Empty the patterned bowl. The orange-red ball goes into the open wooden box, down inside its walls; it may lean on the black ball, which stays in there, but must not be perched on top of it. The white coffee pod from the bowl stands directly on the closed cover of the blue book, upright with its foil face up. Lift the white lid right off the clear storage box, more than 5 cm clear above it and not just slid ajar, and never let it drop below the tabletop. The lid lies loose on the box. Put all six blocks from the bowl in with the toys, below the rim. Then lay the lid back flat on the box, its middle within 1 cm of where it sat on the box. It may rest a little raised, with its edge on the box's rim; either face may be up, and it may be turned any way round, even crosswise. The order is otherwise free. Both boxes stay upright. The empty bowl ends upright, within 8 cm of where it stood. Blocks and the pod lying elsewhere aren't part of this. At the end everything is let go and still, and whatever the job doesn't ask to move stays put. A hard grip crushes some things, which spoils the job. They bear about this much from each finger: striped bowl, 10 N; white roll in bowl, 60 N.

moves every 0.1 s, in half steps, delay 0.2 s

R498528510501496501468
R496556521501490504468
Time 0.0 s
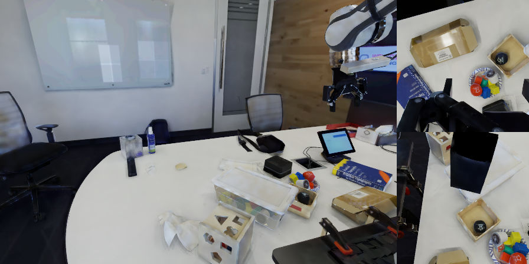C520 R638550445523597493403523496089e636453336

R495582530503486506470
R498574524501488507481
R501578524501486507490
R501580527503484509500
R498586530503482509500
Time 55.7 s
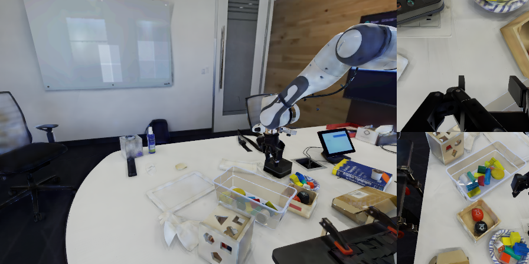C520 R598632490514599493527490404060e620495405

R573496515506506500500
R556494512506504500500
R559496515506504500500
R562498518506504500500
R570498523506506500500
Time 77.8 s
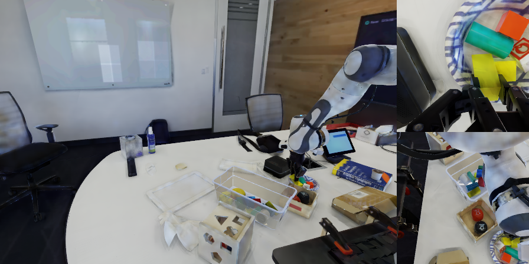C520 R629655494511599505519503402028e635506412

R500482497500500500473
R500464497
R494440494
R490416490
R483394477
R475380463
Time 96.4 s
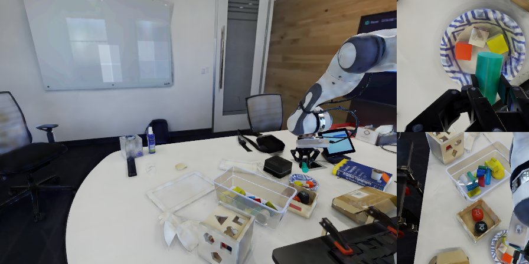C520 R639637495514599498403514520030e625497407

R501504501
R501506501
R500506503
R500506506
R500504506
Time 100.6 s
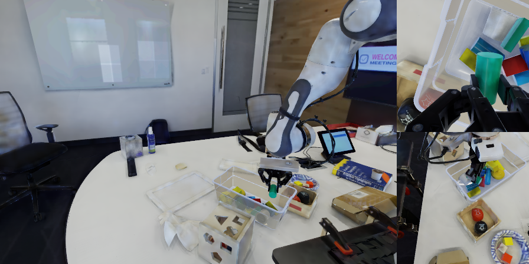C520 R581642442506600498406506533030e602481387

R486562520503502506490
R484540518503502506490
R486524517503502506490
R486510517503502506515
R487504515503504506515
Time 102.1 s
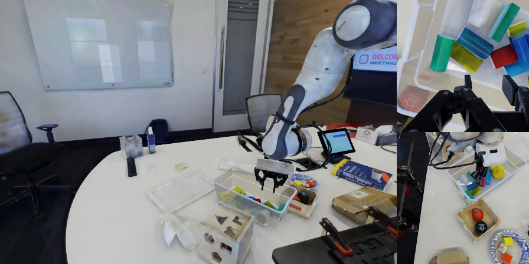C520 R579638450500600503407499536045e603481388

R519460465493496499500
R513482465494494497500
R512490469494494497500
R512490475494496497500
R510486482
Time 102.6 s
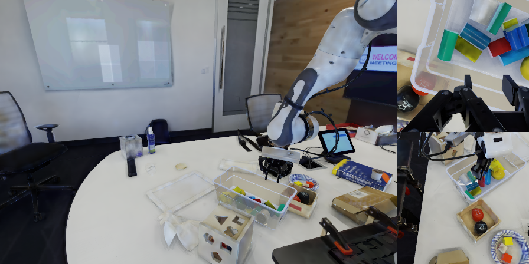C520 R581630448499600502407498536045e609474383

R509484489
R506488494
R503492497
hold
hold
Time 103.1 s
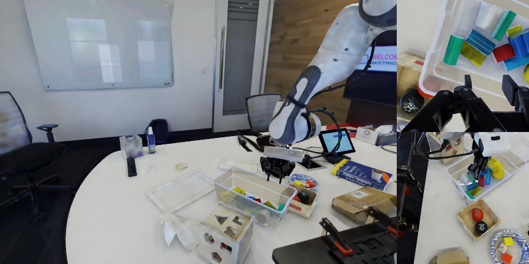C520 R582628446500600500406500535045e610472382

R500506503
R500506503
R499506504
R499506504
R499506504
R499506504
R499506504
R520506517497484500510
R539508531493470499510
R555508544489458500508
R562508554487452498500
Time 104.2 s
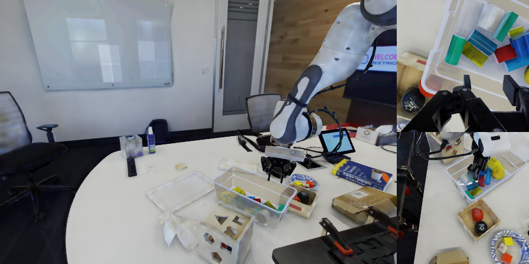C520 R584628446500600499404501529056e612472383

R559508557486450500500
R555510556486448500500
R549512553486448500500
R549512553486448500500
R549516553484448501500
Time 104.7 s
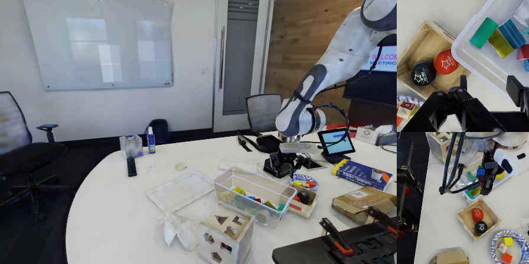C520 R598628455504599491400503499056e618475389

R548520554484448501500
R549522556486448503500
R549524556486448503500
R549526556486448500500
R549526556486448500500
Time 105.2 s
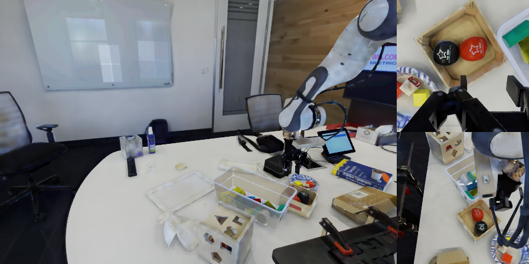C520 R612631464509598483407502463056e624481395

R548526557486448500500
R548526557484448501500
R549524558486448503500
R549526558486448503500
R550526560486448503500
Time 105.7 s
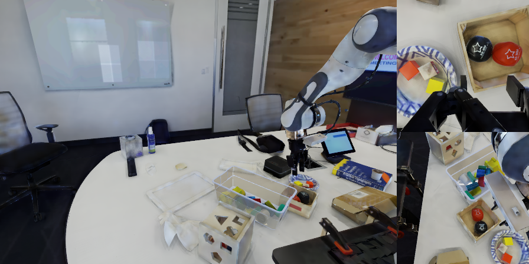C520 R622633471516596478422499438056e627487401

R549526558484446501500
R549526558484446501500
R549526558484448501500
R545526557487450501500
R539526554487454501500
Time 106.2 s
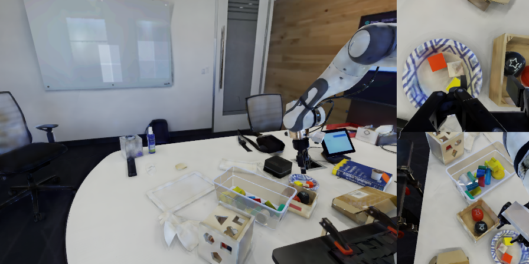C520 R636636481525594476449491414056e631496407

R528522546490462501500
R521522538490466501500
R514522534491468503500
R510520530491470503500
R505518526493474501500
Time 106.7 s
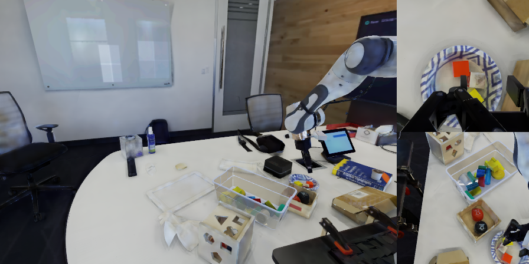C520 R643639486531592476468486406056e633502410

R498516518494482503500
R497516517494482503500
R497518517494478503500
R498520518494474503500
R497520517493474501500
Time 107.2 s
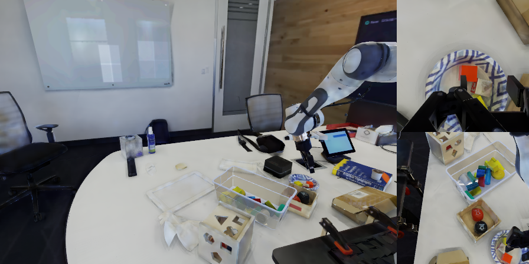C520 R646640489534591477481483403056e633505411

R494518514494482503500
R490514513497488503500
R487510510499492504500
R487508507
R487508507
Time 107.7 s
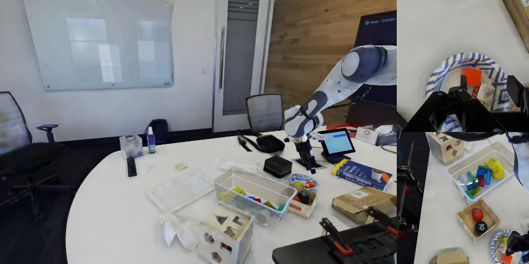C520 R647642490536590478491480403056e633507412

R487508507
R489508508
R493506507
R496504504
hold
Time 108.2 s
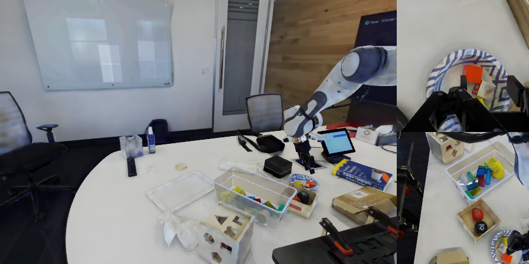C520 R646643491535591478493479402056e633507412

hold
hold
hold
R499530499503502497500
R494560497506502494500
R494556500506502494500
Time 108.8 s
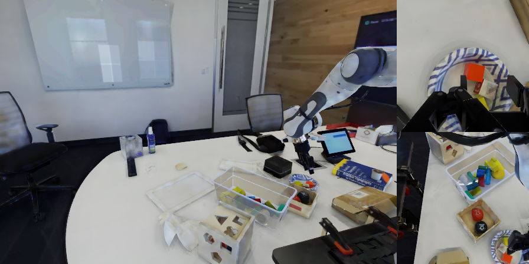C520 R646643491535591478493479402056e633509413

R499560501507502496500
R508552503507502496500
R510534507509504494500
R510518507509504494500
R507508510507504496500
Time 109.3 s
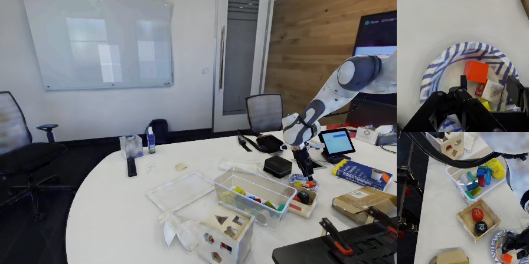C520 R646653489536591478494479402056e633514414

R504500510507504496500
R504500510507504496500
R504500507507504496500
R510516502504502496500
R514532494
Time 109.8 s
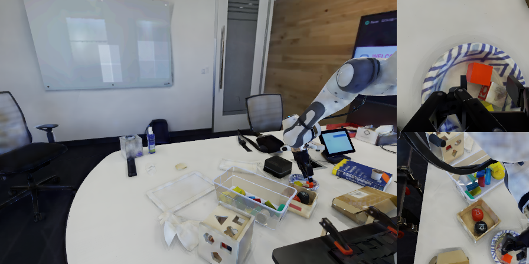C520 R646654490536591479492481402056e633515415

R516540490
R516544490
R510530496
R506516500
R501504504503500500460
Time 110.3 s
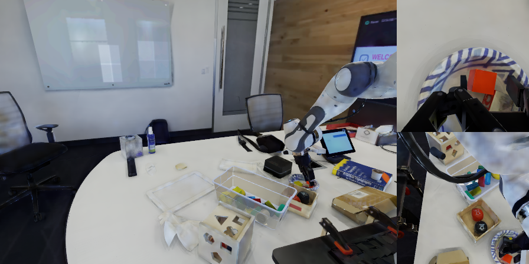C520 R649660488537590480492481402056e633518415

R500498506503500500460
R501498504501500499460
R501498501500500500460
R500498500500500500466
R500500497500500500467
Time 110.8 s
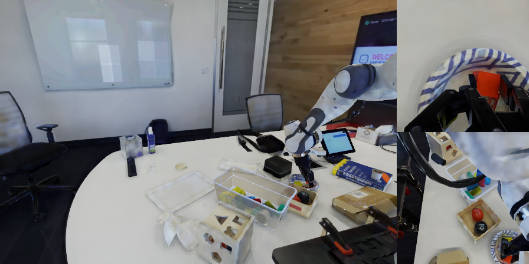C520 R649661489538591481492482402033e633519415

R499478496500500500468
R497456494500500500468
R490424493
R487394487499500501470
R479368476497502500470
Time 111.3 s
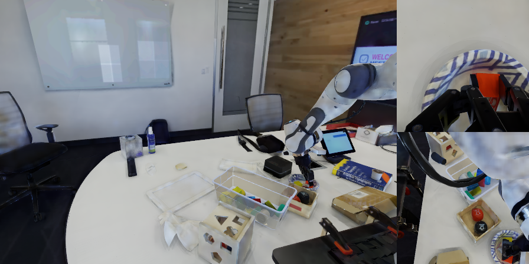C520 R649658490538591482492484402031e633516415

R475352463494502500470
R478386457493502501490
R482424456493502501490
R489462457491502503490
R493484459491502503490
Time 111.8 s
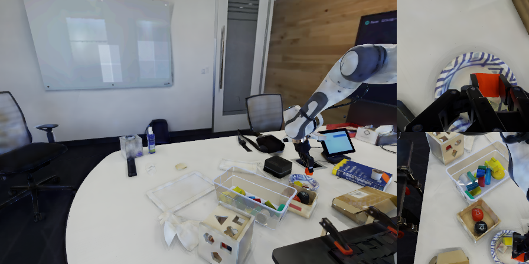C520 R647639492539591484493486401031e632505411

R495490466491504503490
R495488472494504503490
R493486479494502503490
R494484486
R494488491
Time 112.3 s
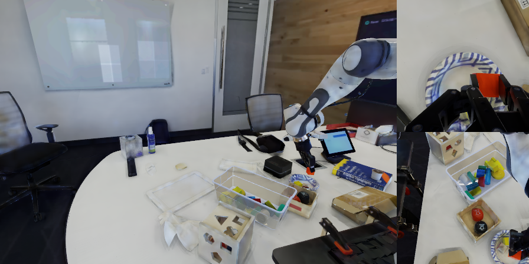C520 R646638488539590481492483402031e631502410

R499494496
hold
R503504500
R503506503
R500504506
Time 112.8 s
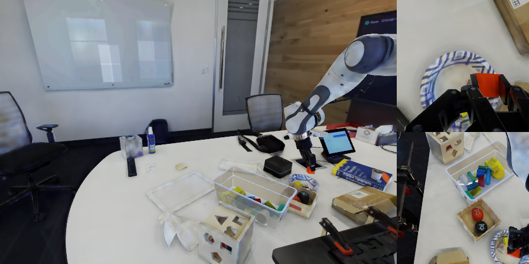C520 R646636486538590480491482402031e632500409

R500504506
R497504506
R499504507
R500504506
R500504506
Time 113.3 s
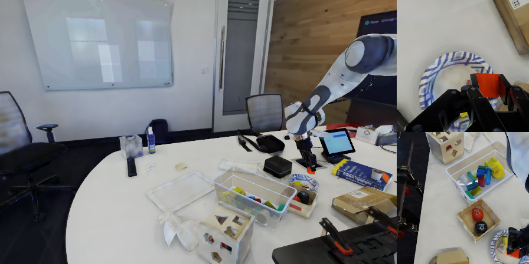C520 R646636486538590480492482402031e632499409

R500504506
R476496490
R454490473504500501490
R431482456
R441480457
R438472449
R437466444507502499490
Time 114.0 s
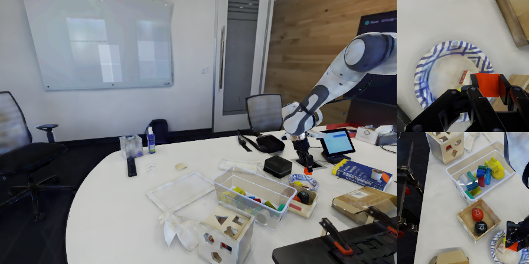C520 R638636483537591480494481402031e630498408

R431464439508502500490
R448468447508502500490
R445468444508502500490
R443468441508504500490
R436468437508504500490
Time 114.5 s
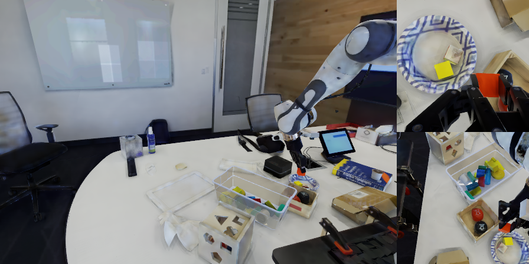C520 R626633476537591481495482402031e625491404

R447472449507504499490
R445470447508502500490
R441468446508502500490
R434468439508504500490
R448470450508504500490
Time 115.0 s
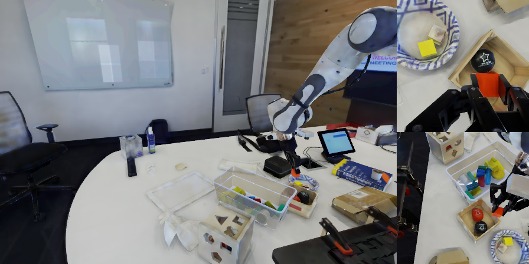C520 R615629467536591483496483402031e622486399

R445474447508504500490
R441478446508504500490
R433482440508504500490
R447484451507504501490
R445486450508504500490
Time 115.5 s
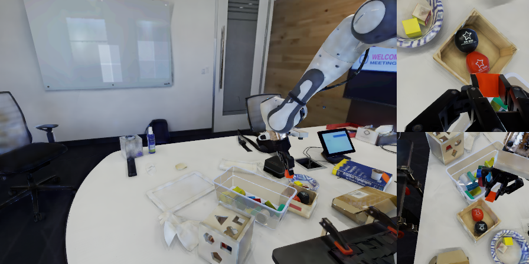C520 R602626458536592484497484401031e618481395

R442488450510504502490
R434490444510504502490
R448490453510504502490
R445500453508502500490
R444508451510502502490
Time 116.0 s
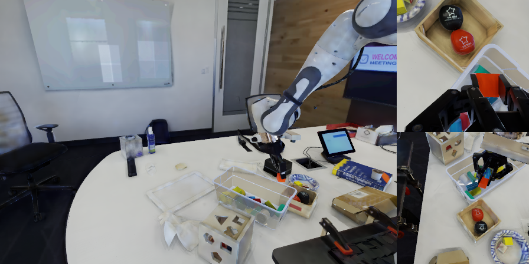C520 R590626450536592485498485401031e614479392

R447512454508504503490
R462538467508504503490
R479562481507504501490
R493584493507504501490
R500600500508502500490
